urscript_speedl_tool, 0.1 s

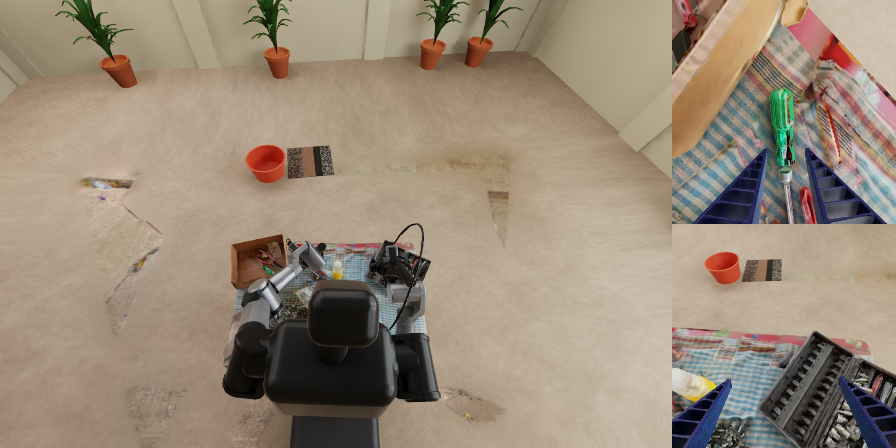R 219 1061 536, -11 57 82, 99 0 13, 103. L -163 1276 609, -26 90 35, 68 -9 73, 39. Camera 1308, 0 83 56, 100 0 0

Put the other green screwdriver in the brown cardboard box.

speedl(in_tool([0.000, 0.000, 0.000, 0.00, 0.00, 0.00]), a=5) # right
rq_move(0) # right
speedl(in_tool([-0.011, -0.005, 0.030, 0.00, 0.00, 0.00]), a=5) # left
rq_move(162) # left
